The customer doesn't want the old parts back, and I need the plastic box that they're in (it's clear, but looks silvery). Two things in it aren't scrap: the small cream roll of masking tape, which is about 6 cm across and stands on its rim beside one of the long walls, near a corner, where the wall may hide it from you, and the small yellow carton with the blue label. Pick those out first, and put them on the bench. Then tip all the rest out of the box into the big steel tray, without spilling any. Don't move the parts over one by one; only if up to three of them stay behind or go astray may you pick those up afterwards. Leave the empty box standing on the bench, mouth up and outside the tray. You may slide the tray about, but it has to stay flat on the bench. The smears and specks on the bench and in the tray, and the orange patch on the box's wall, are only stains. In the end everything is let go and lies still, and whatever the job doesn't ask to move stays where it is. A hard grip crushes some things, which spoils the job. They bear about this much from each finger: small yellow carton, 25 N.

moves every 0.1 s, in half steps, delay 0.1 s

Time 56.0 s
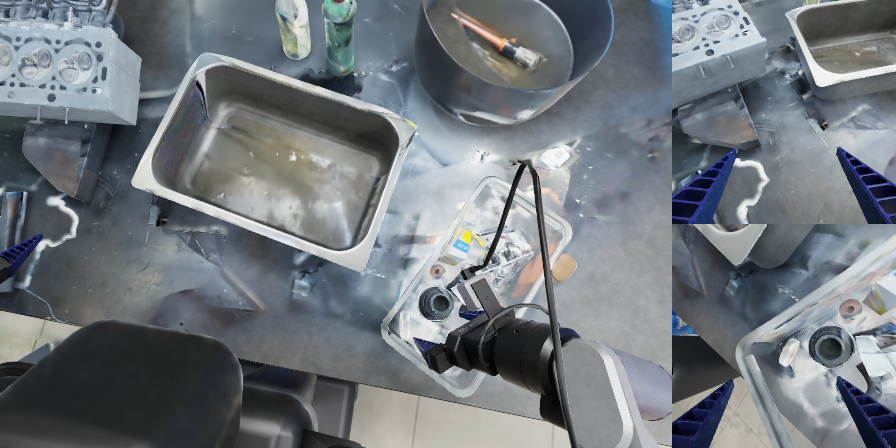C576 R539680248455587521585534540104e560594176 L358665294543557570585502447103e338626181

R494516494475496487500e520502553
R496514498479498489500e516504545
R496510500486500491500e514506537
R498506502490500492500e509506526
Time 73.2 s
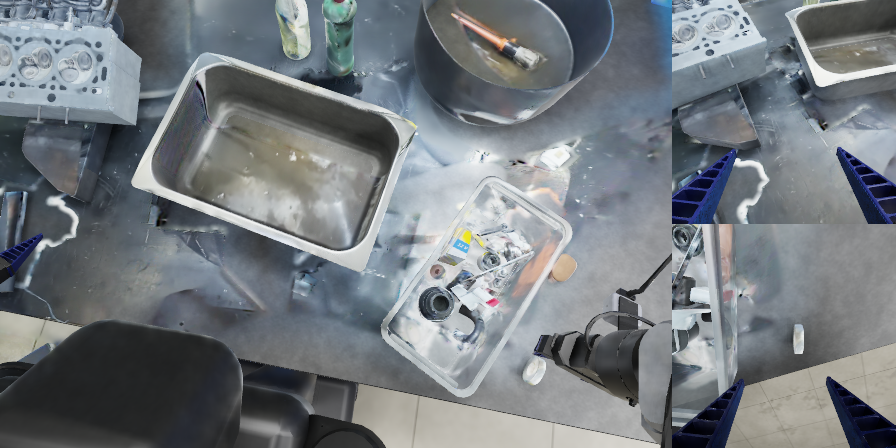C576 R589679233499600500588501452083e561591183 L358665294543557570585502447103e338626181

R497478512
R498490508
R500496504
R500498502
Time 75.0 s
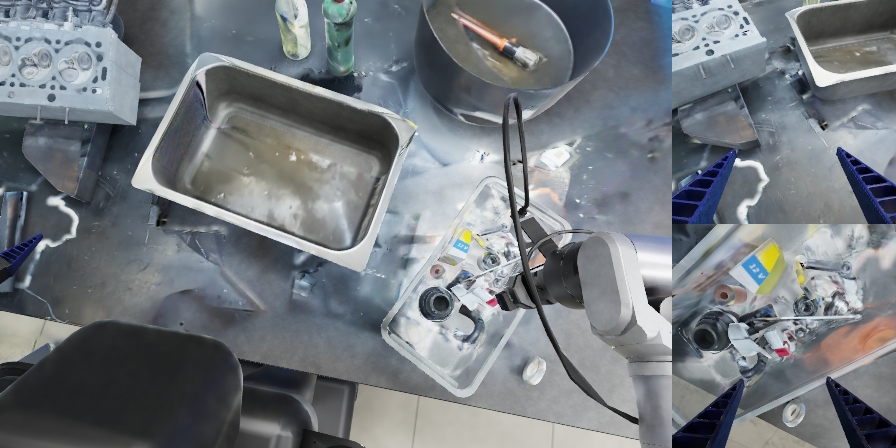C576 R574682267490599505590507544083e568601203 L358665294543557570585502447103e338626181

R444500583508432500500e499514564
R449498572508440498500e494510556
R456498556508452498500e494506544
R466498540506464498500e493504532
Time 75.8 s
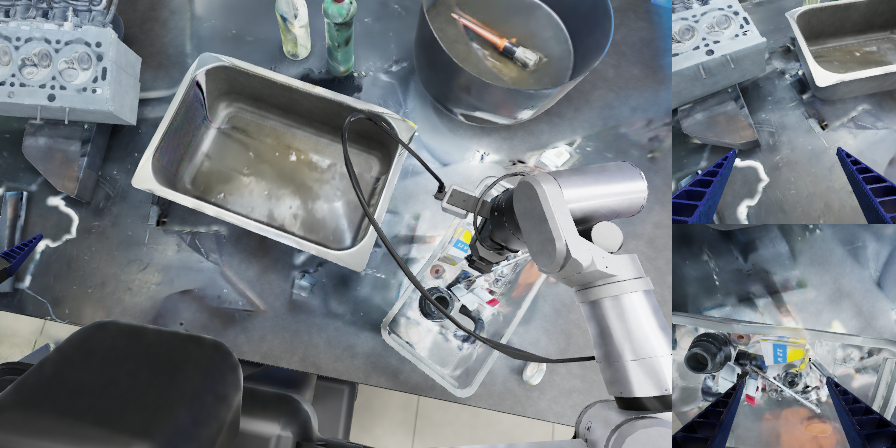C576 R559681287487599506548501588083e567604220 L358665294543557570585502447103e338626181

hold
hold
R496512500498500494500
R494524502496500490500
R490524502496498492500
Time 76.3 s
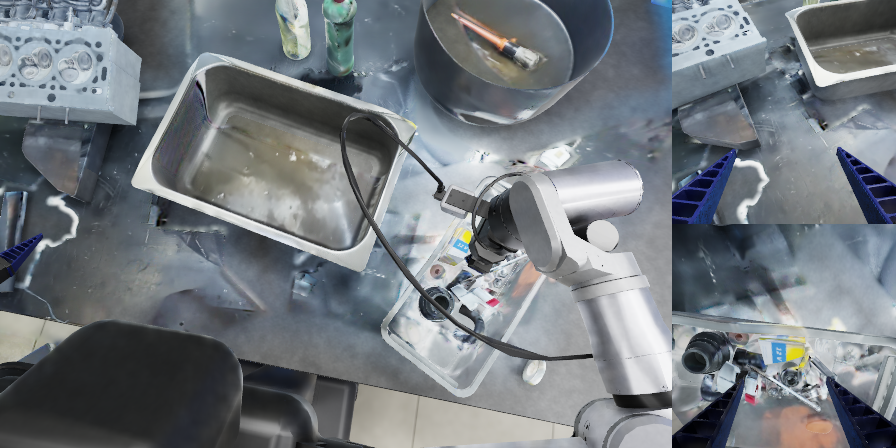C576 R559683288490599505548500588083e567604221 L358665294543557570585502447103e338626181

R494524502496500492500
R494528502496500492500
R492530500496498492500
R494530500496500492500e491494520
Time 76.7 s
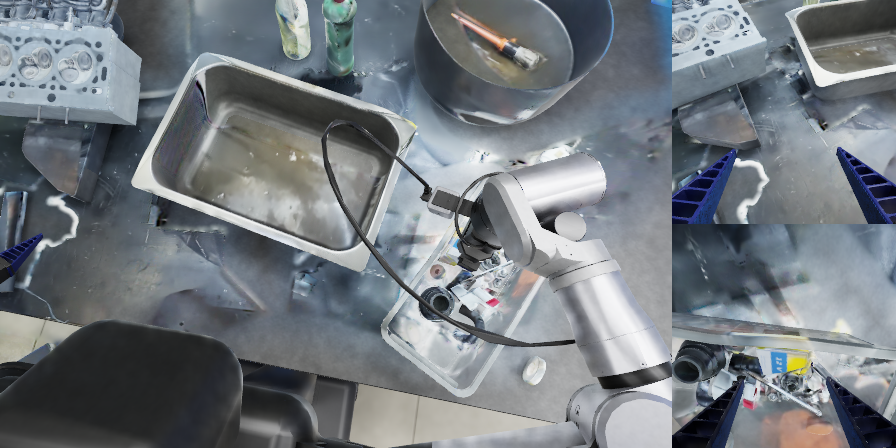C576 R558688288496600502548500588083e566605225 L358665294543557570585502447103e338626181

R494526500496500494500e491492520
R498524500
R498528502
R500532500
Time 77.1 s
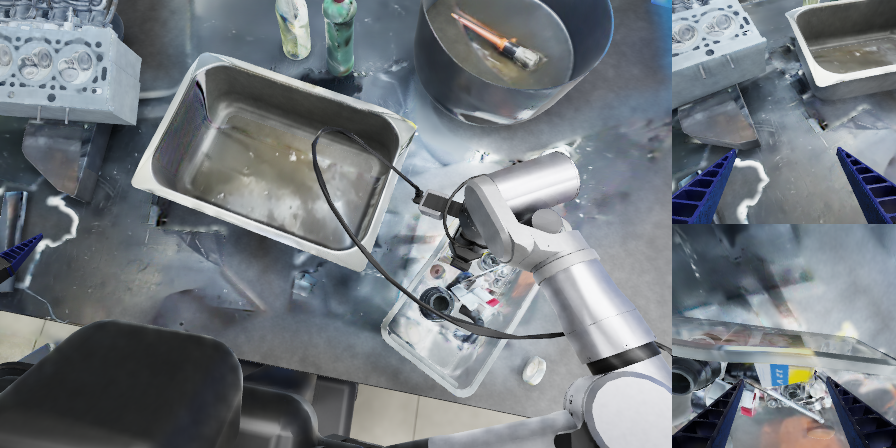C576 R557693288499600500548500588083e565605228 L358665294543557570585502447103e338626181

R500532498
R500526498
R500524498
R500526498
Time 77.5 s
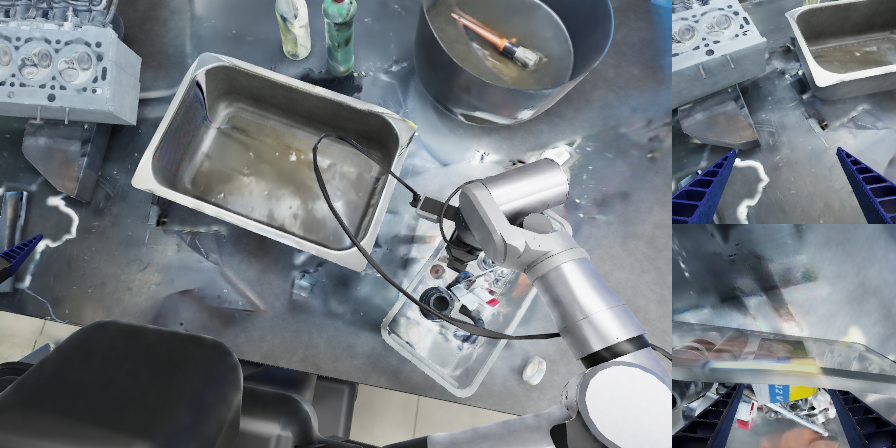C576 R557699289499600500548500588083e565607229 L358665294543557570585502447103e338626181

R500518498498500498495e494496508
R500508498498500498495e494494508
R500500502500500500490
R500500500500502500490
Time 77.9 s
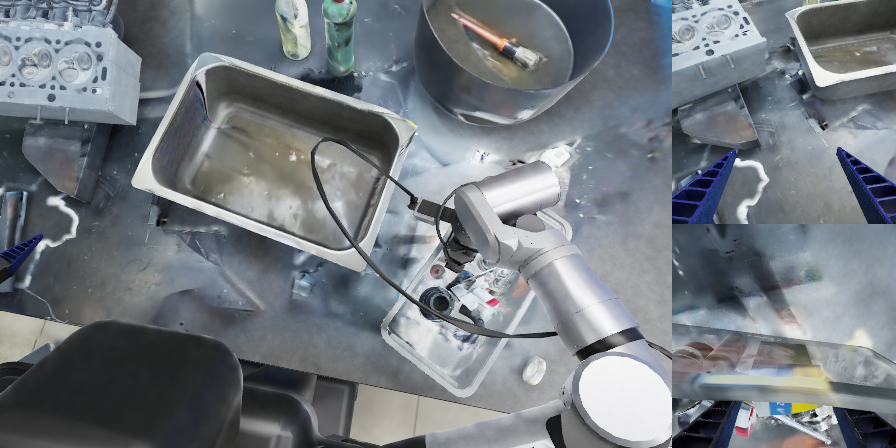C576 R557701288500600499548501588078e565607230 L358665294543557570585502447103e338626181

R500500500502500500490
R500502500500500500490
R502500500500500500490
R502500500500500500490
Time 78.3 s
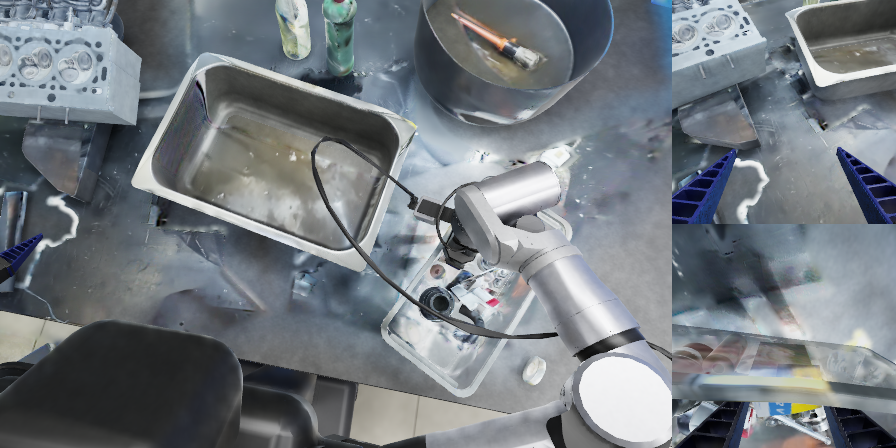C576 R557701288500600499548501588064e565607230 L358665294543557570585502447103e338626181

R500500500500500500490
R500500500500500500495
R500500500500500500495
R500488500500500500495
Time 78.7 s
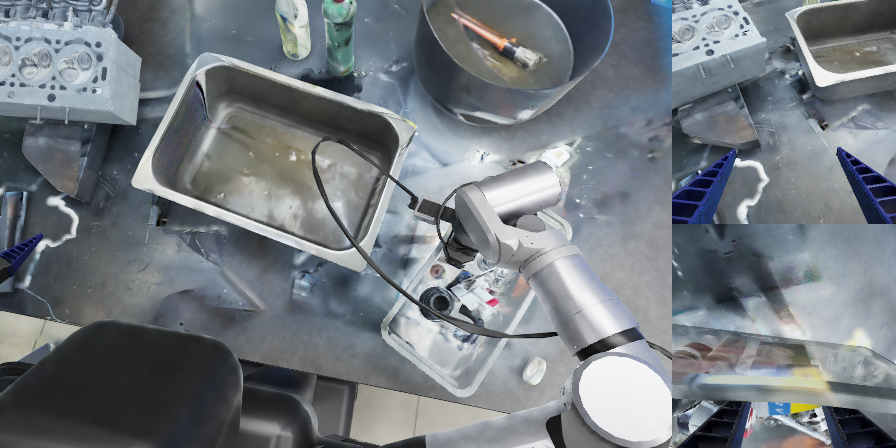C576 R557701288500600499548501588063e565607230 L358665294543557570585502447103e338626181

R500476498500500498505
R500468502
R500468504
R500478504
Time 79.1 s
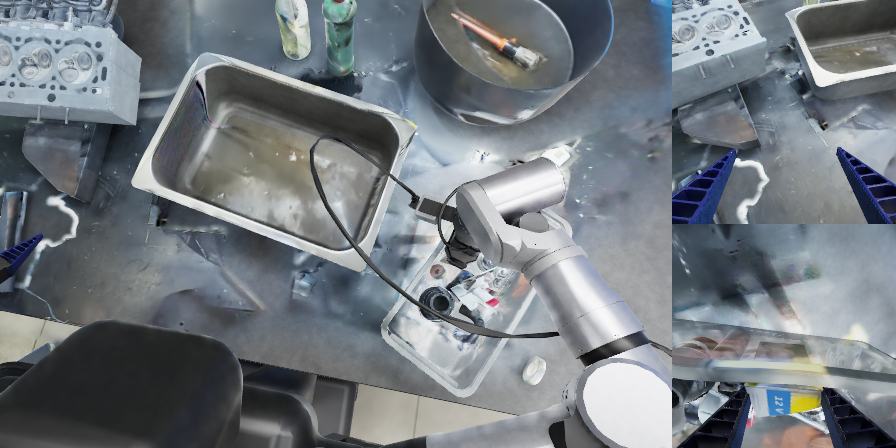C576 R557697288501600499548501588063e565606229 L358665294543557570585502447103e338626181

R500476504
R500470504500500500500
R500466506e492478502
R502468506500500498500e492478502
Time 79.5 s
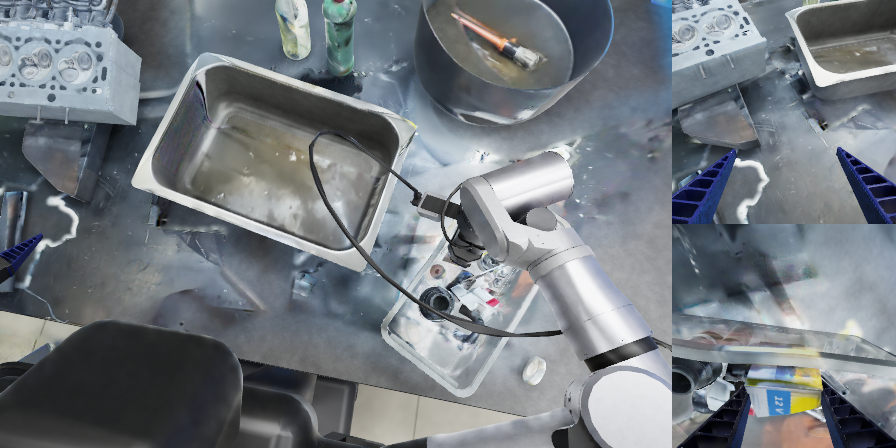C576 R557693288501600498548501588063e564604229 L358665294543557570585502447103e338626181

R506468504
R502468502
R500468504
R500472504500500498500
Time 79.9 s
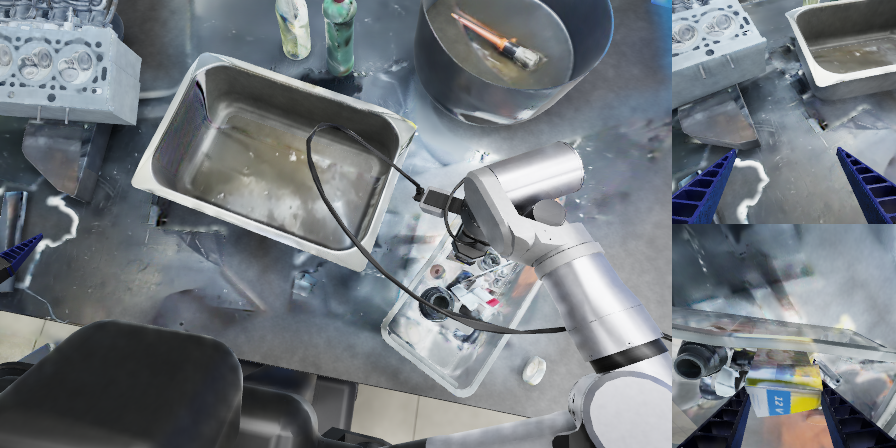C576 R558687288502600497548501588063e563601229 L358665294543557570585502447103e338626181

R504472508
R507472514e486480511
R507470516500500498500e485476513
R511472516
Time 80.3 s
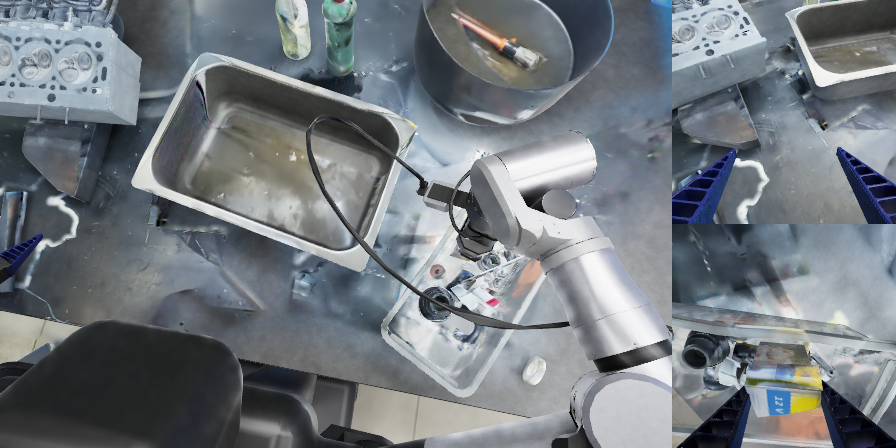C576 R559681289503600497548501588063e562598229 L358665294543557570585502447103e338626181

R509472514
R509472514
R507470516500500498500
R505476514e483478513
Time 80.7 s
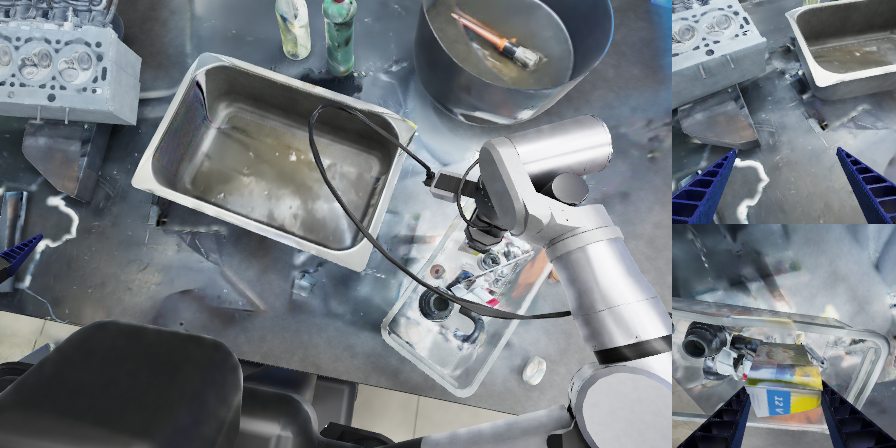C576 R561676291504600496548502588063e560596231 L358665294543557570585502447103e338626181

R507476514e481476513
R515474513500502496500
R513474515
R509474518498500498500
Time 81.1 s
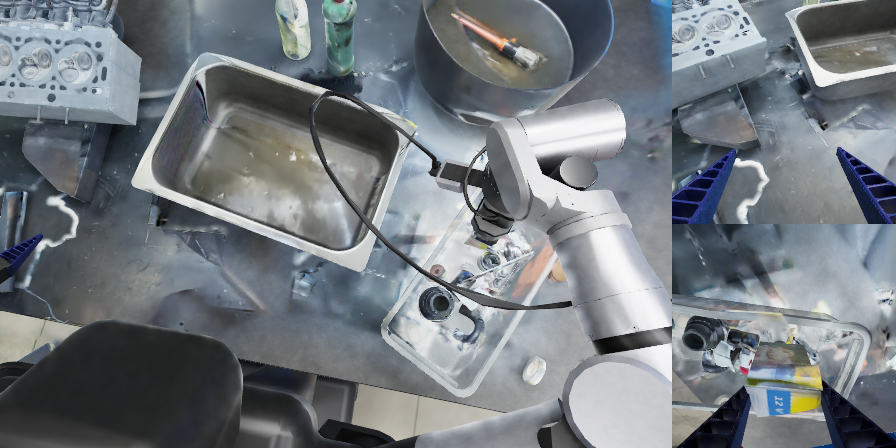C576 R563672293505600496548501588063e557593234 L358665294543557570585502447103e338626181

R511474518
R509474520e475478517
R509474518e473476517
R515474513500500496500
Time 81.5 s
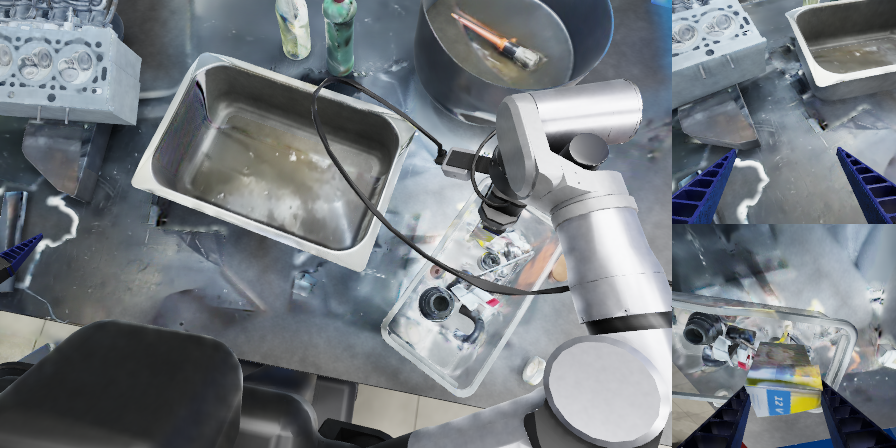C576 R564667296505600494548503588063e554591237 L358665294543557570585502447103e338626181

R508486508
R500494504
hold
hold
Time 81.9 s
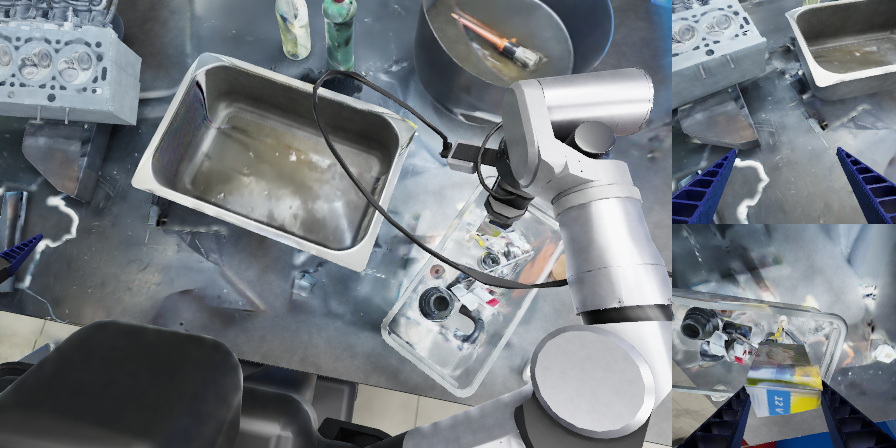C576 R566665297507600494548502588063e552589239 L358665294543557570585502447103e338626181

R488500509
R481500517502500502500
R477500521
R477500523e477486517
R483500517e477482513
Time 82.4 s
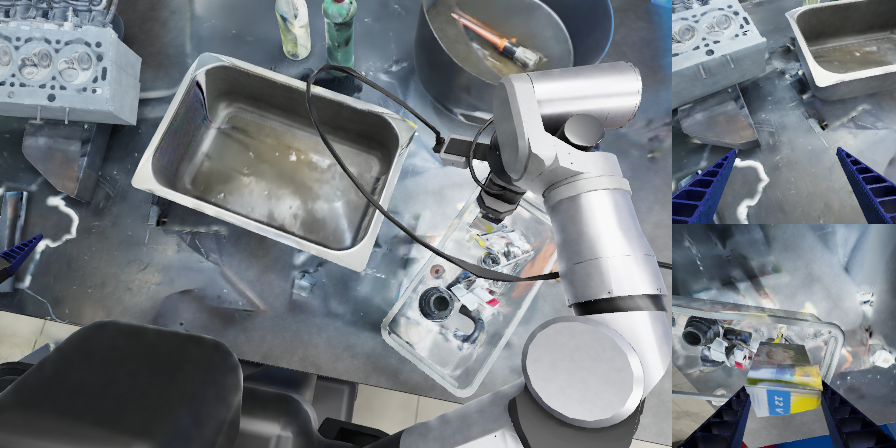C576 R562665300505600494548502588063e550589241 L358665294543557570585502447103e338626181

R491496512502500500500
R485498517
R477500523504500502500
R475500523
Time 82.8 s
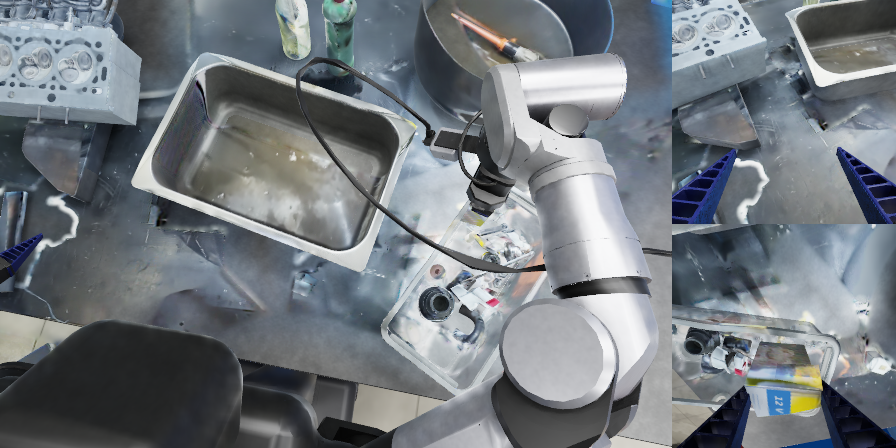C576 R559665303505600495548502588063e546587244 L358665294543557570585502447103e338626181

R477500521502500504500e475490517
R475500521e471488517
R487498521
R485500517502500500500
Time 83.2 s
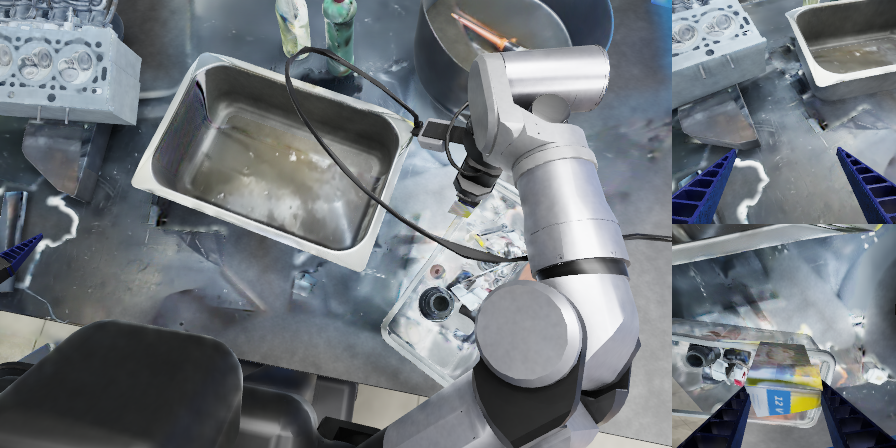C576 R554666307503600496548502588063e542586247 L358665294543557570585502447103e338626181

R483506515
R479510517502500502500
R477514521502500504500
R479514521
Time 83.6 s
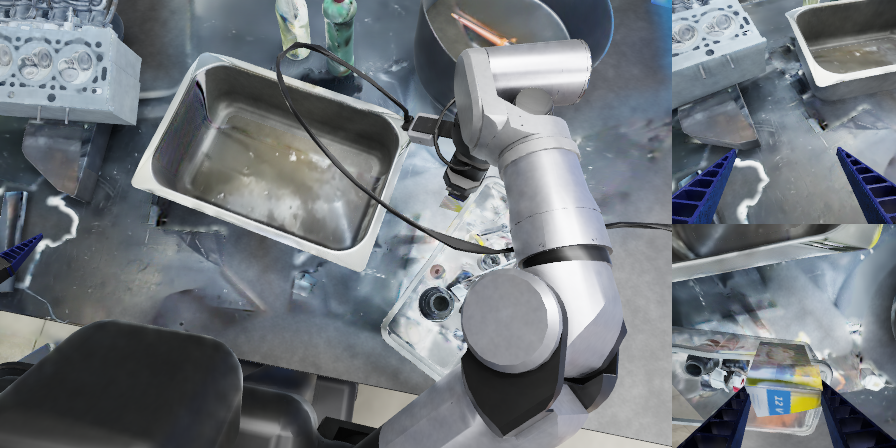C576 R550667310502600497548502588063e540587249 L358665294543557570585502447103e338626181

R479514519502500502500e479498513
R479512519e479496513
R487510519504500500500
R491506512
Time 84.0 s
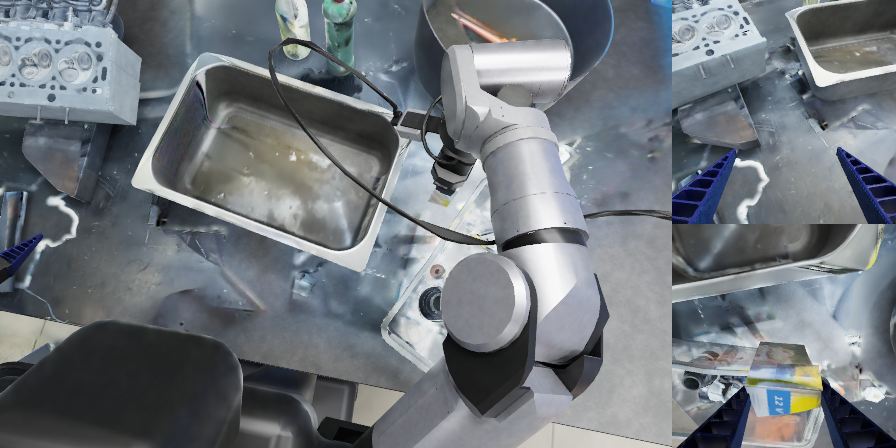C576 R546670314501600498548501588063e537588252 L358665294543557570585502447103e338626181

R494516504
R494524502
R496530502
R498530502
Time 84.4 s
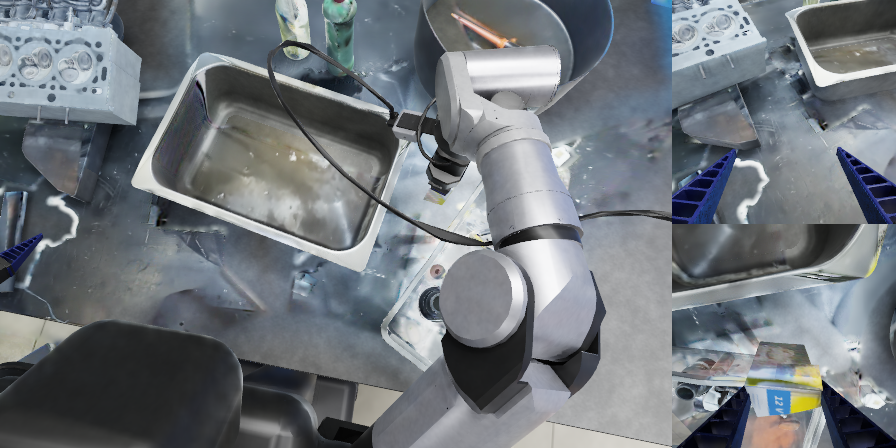C576 R545674315500600500548500588063e537589253 L358665294543557570585502447103e338626181

R498530502
R496530500
R498530502
R498524500
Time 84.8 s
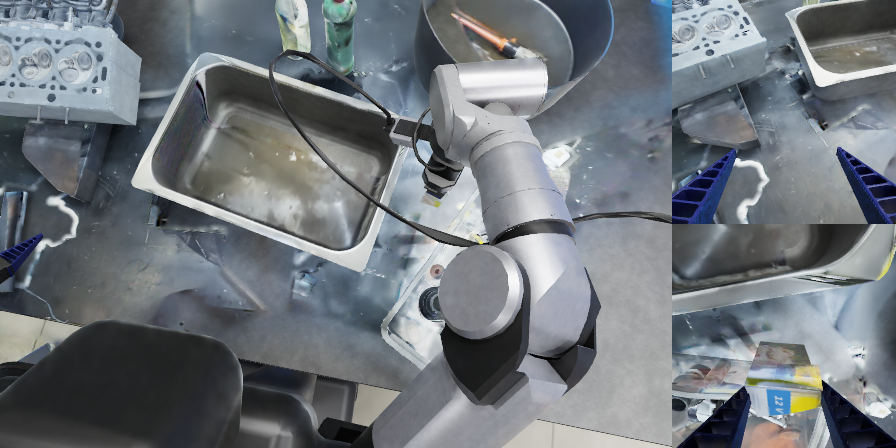C576 R544679315500600500548500588063e537591254 L358665294543557570585502447103e338626181

R500524500
R500526500
R500530500
R500530500
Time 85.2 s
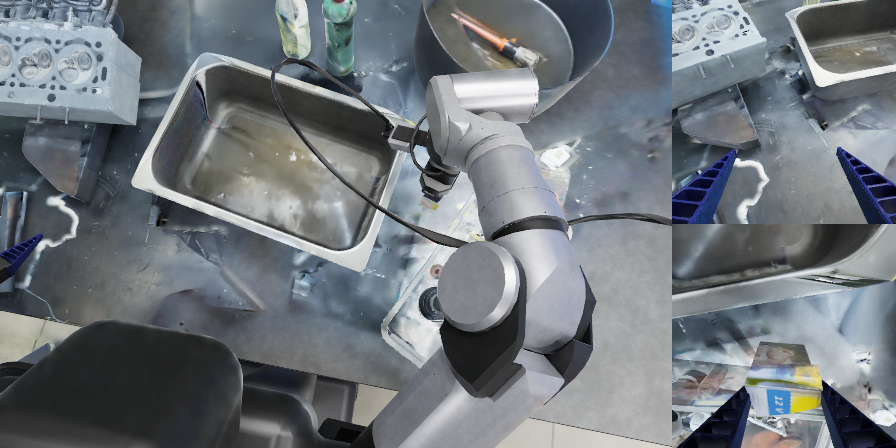C576 R544685315500600500548500588063e537593255 L358665294543557570585502447103e338626181

R500532500
R500532500
R500530500
R500524500
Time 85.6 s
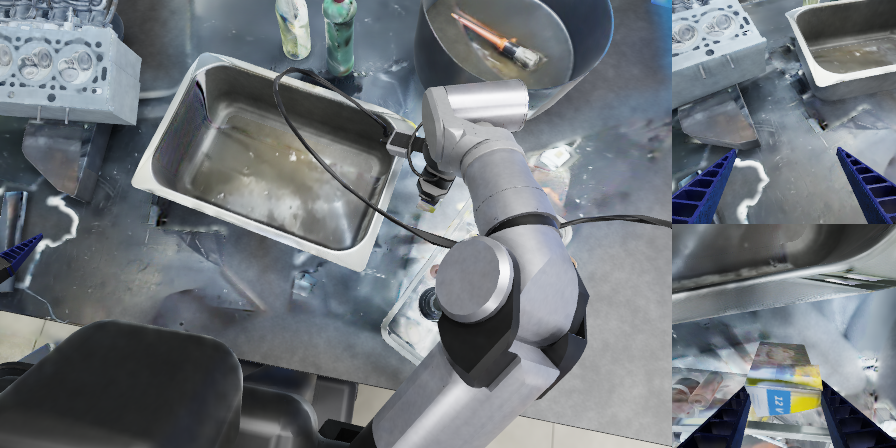C576 R544691315500600500548500588063e538595256 L358665294543557570585502447103e338626181

R500524500
R500528500e510522504
R500530498e512524503
R494530500
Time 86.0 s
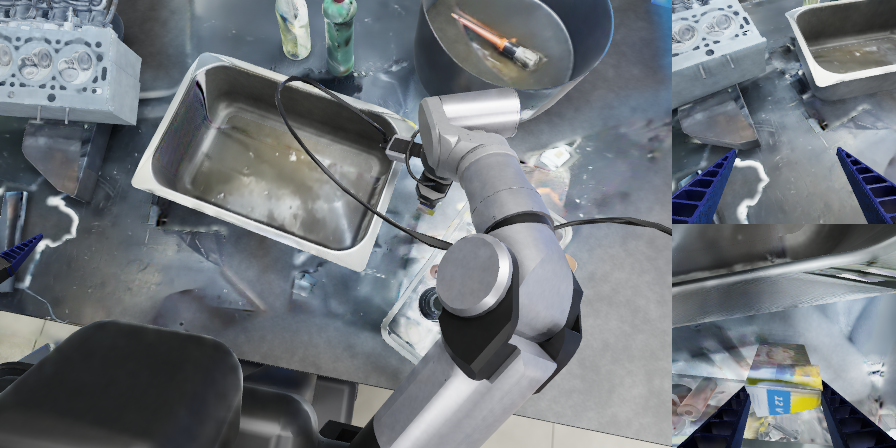C576 R545696315501600499548500588063e538598257 L358665294543557570585502447103e338626181

R496528502
R498520502
R498512502
R498508502
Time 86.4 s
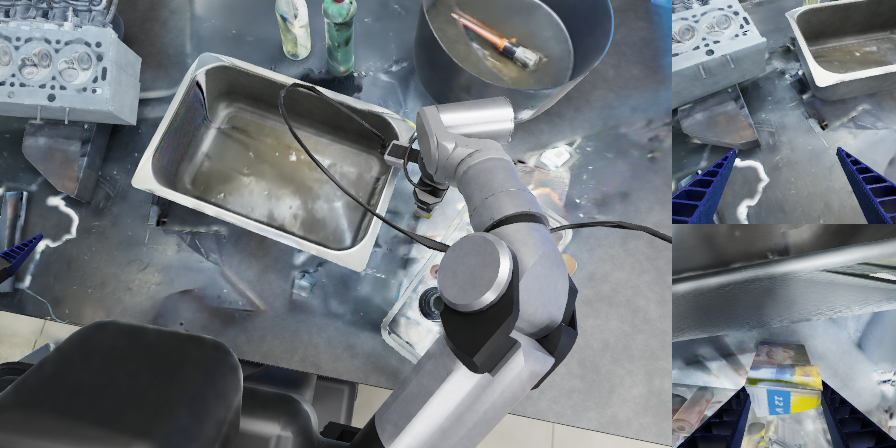C576 R544701315500600499548501588063e539601258 L358665294543557570585502447103e338626181

R500508502
R498504502500500500518
R498502502500500500518e506510500
R498500502500500500512e506508500
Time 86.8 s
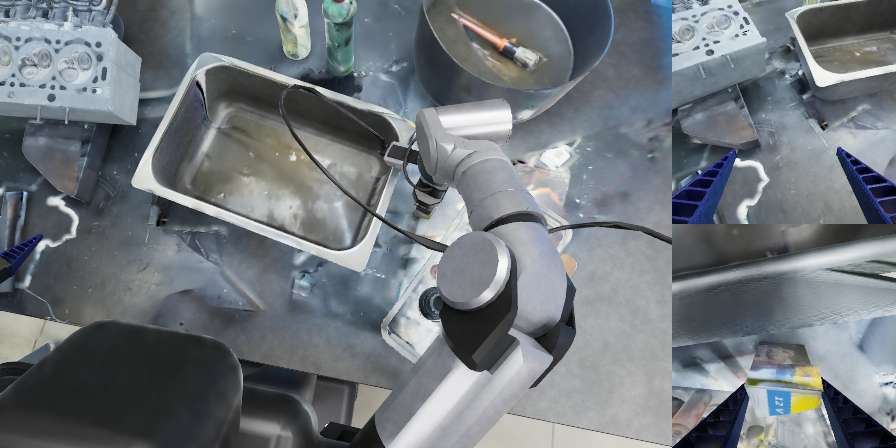C576 R545702315500600499548500588073e539602258 L358665294543557570585502447103e338626181

hold
hold
hold
hold
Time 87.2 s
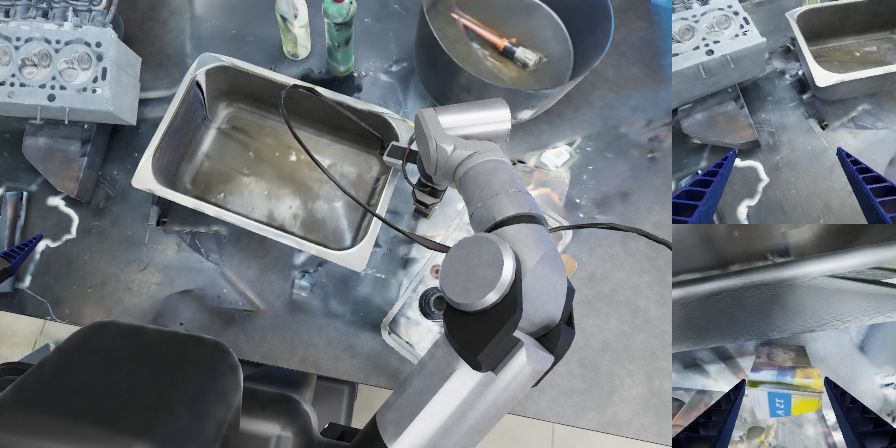C576 R544702315500600499548501588079e540602258 L358665294543557570585502447103e338626181

R500488502
R500476502
R500468502
R500480502
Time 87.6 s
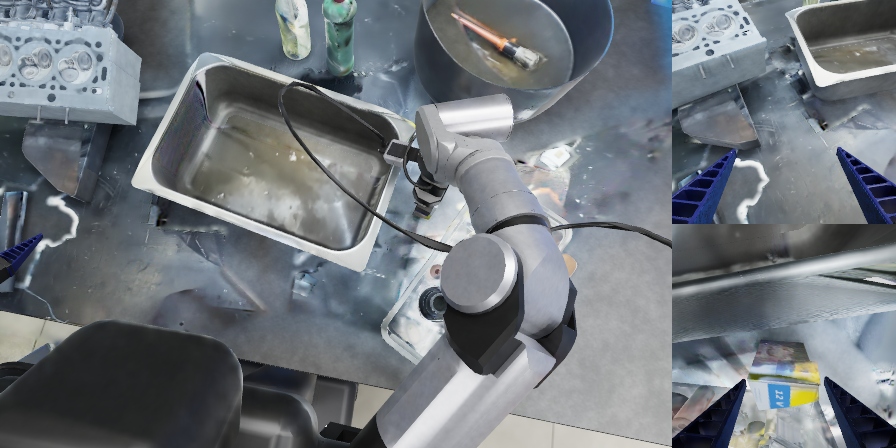C576 R544699315500600499548501588079e540601257 L358665294543557570585502447103e338626181

R498480500
R498476500
R498470502
R498470500
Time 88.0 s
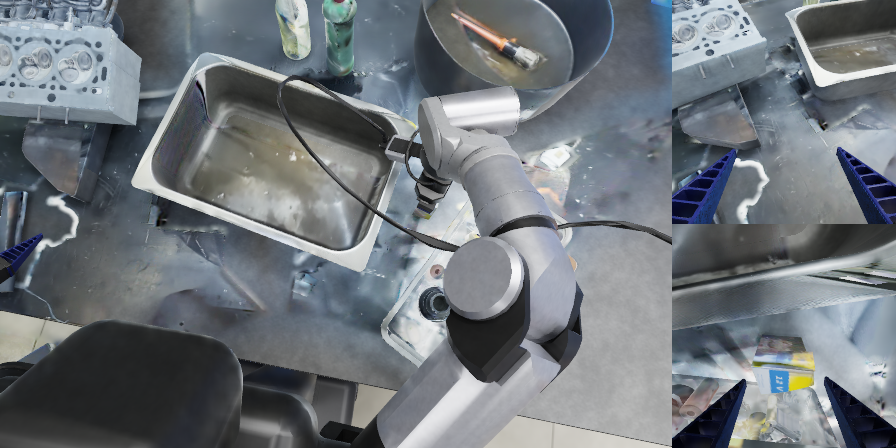C576 R544695315500600499548501588079e540599256 L358665294543557570585502447103e338626181

R500468502
R498474502
R498486502
R498494500
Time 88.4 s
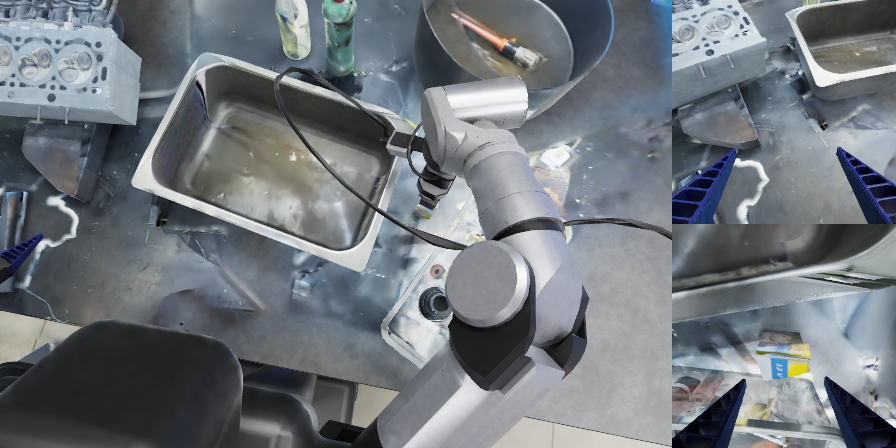C576 R544690315500600499548501588079e540597255 L358665294543557570585502447103e338626181

Re508506498
Re508506498
hold
hold
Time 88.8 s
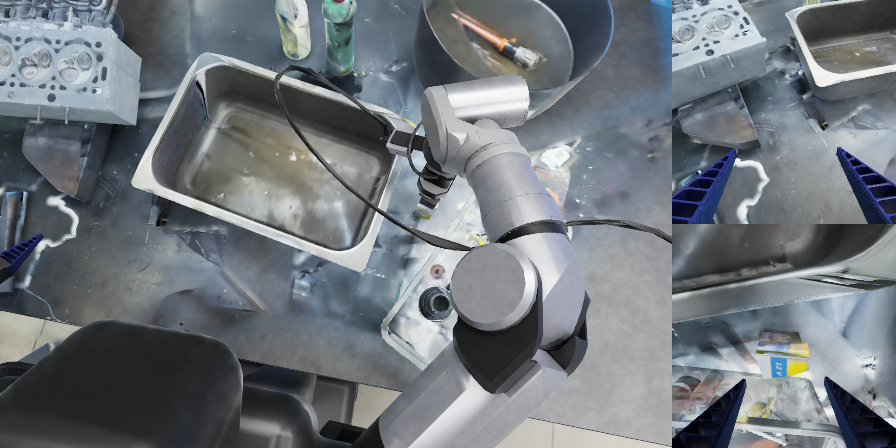C576 R544689315500600499548500588079e541597255 L358665294543557570585502447103e338626181

hold
hold
hold
hold
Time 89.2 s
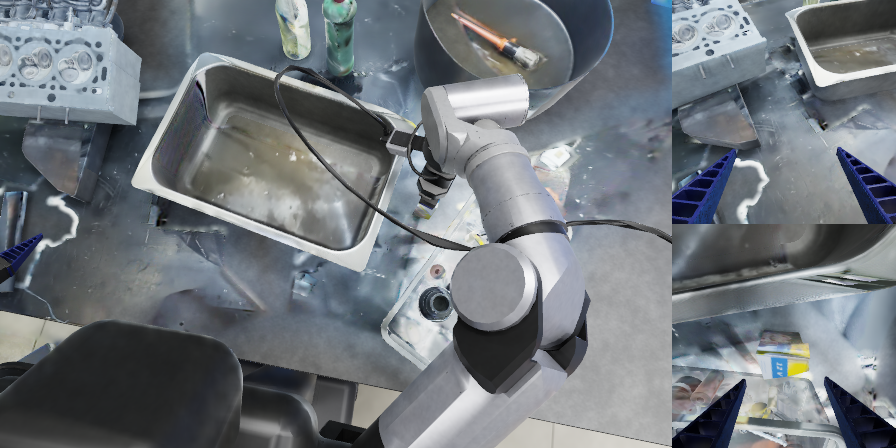C576 R544689315500600500548500588079e541597255 L358665294543557570585502447103e338626181

hold
hold
R500498500500496500500e502498498
R492494498500484500500e502490494
R482486497502468498500e501480488
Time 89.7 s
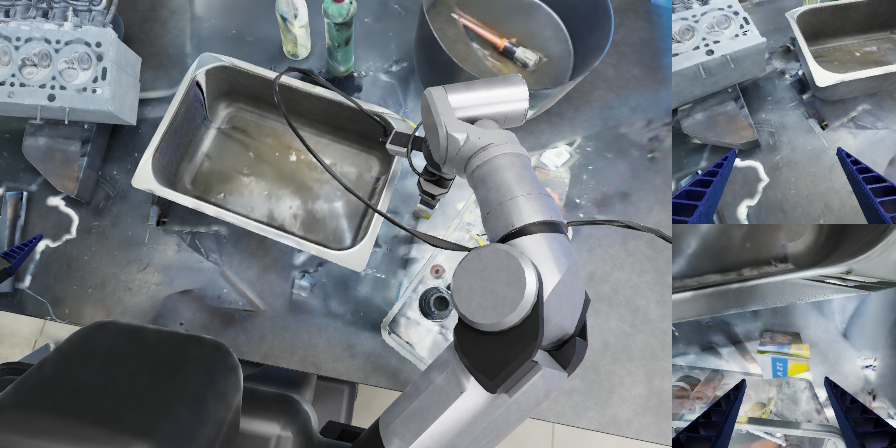C576 R544689315500600499545501589079e541597254 L358665294543557570585502447103e338626181

R474476495504452496500e501468480
R466470490504438496500e503460474
R459468484504428496500e503456470
R453468476504422494500e503456466
